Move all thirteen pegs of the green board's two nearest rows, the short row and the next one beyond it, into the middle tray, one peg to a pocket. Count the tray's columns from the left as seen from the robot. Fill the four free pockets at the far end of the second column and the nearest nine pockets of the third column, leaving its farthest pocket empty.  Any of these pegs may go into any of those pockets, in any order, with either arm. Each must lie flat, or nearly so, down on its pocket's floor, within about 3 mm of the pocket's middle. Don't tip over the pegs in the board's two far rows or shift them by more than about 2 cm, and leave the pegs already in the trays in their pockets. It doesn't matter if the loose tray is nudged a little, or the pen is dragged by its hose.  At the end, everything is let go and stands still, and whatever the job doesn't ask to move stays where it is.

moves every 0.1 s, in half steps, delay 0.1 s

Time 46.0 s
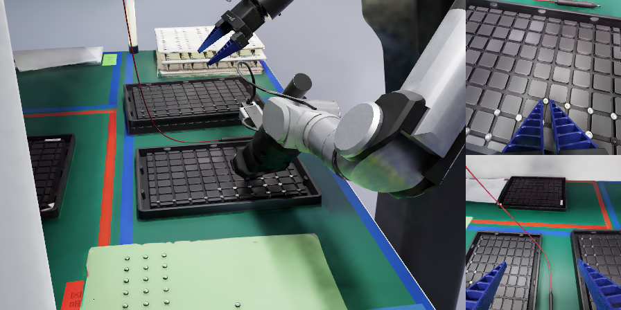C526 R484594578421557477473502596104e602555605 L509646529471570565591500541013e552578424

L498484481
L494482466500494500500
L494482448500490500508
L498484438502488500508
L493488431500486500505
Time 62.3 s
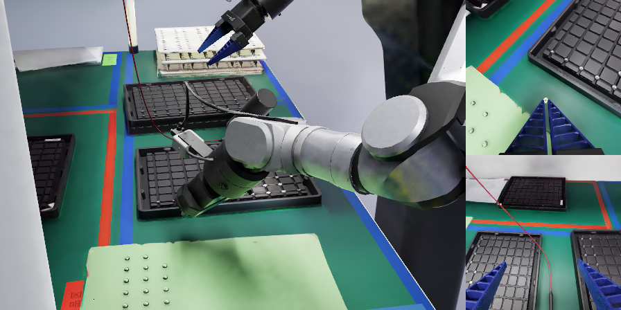C526 R484594578421557477473502596104e602555605 L479641487450571550570500571007e554570406

L522494563500516500493
L522496563500516500493
L523502561500514500493
L523502559500514500493
L523504559498514500493
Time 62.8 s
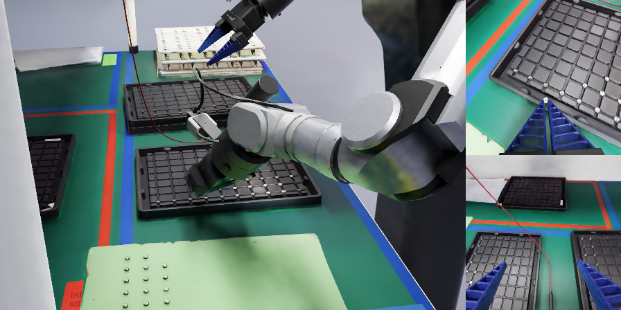C526 R484594578421557477473502596104e602555605 L486640505458570557580500560007e549571414

L521504559498512500493
L521506561500510500493
L518508554500510500493
L512508533500506500493
L509508526500504500493
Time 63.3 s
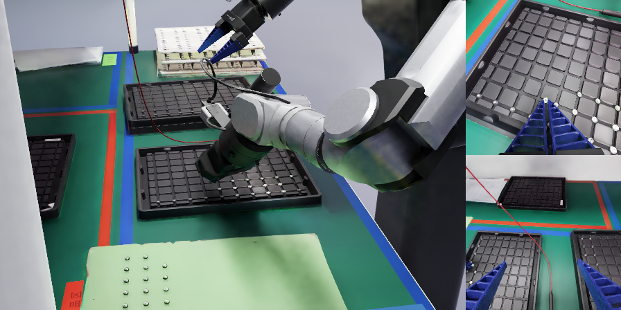C526 R484594578421557477473502596104e602555605 L490641519463570561585499552007e546573422

L509508528
L509506528500504500493
L507506518
L506508513
L504508513
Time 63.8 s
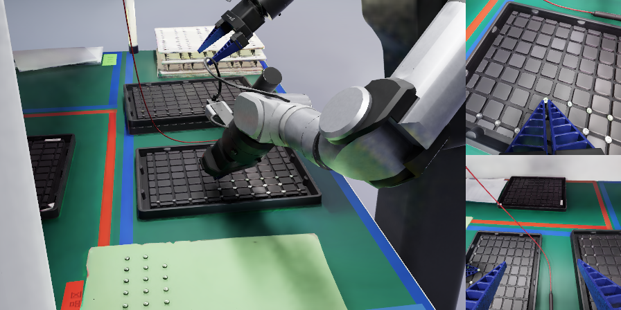C526 R484594578421557477473502596104e602555605 L492642524465570562587500550007e546574426

L504510509
L504510509
L503512507
L502514502
L500512500
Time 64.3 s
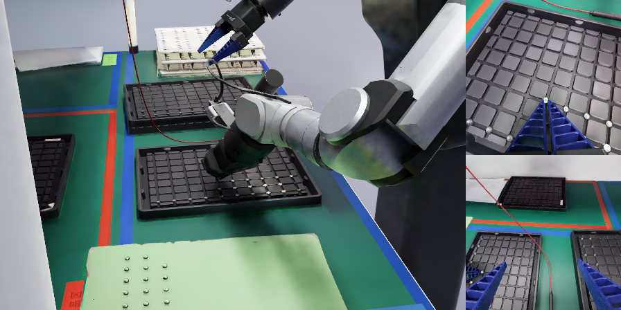C526 R484594578421557477473502596104e602555605 L493644527465570562586499550007e546575428

L502506500
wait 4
L502502498
L502504498500502500506
L500504500
L496504497
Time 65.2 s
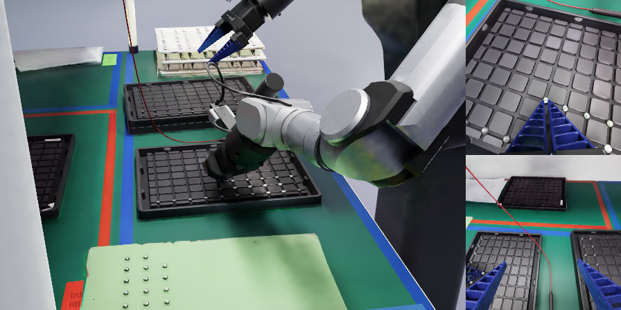C526 R484594578421557477473502596104e602555605 L494646527465570562587499550007e547576429

L496502497
hold
hold
L498500498500500500514
L500500498500500500505
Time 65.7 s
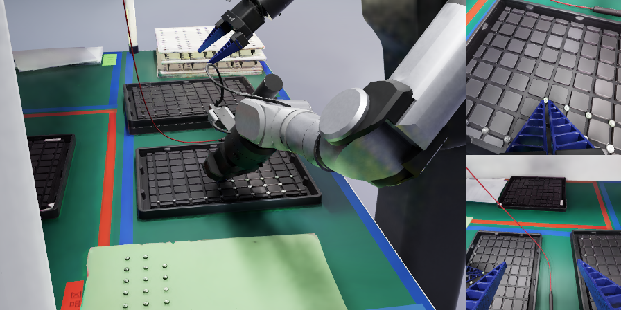C526 R484594578421557477473502596104e602555605 L493646527465570562587499550011e546576429

hold
hold
hold
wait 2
L500494500
L498488498
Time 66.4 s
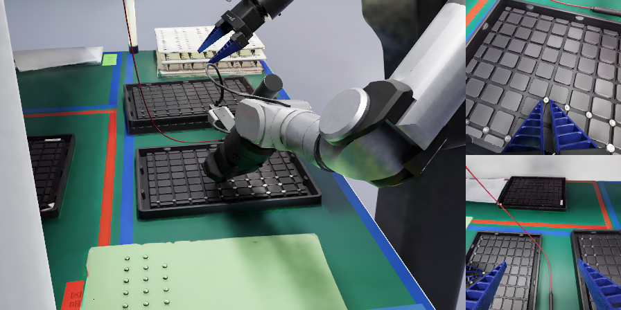C526 R484594578421557477473502596104e602555605 L493646526465570562587499549013e546575427

L493482484500498500500
L488478469500494500500
L482480454500492500508
L482484446502490500508
L481488439500488500505
